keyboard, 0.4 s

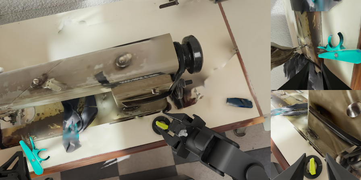R 73 607 74, -68 53 50, 52 -14 85, 37. L -296 620 -19, -11 59 80, 4 81 -59, 22. Camera 677, 0 97 25, 100 0 0

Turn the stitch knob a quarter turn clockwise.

R> a1 r20 w2 i14 e7 l2
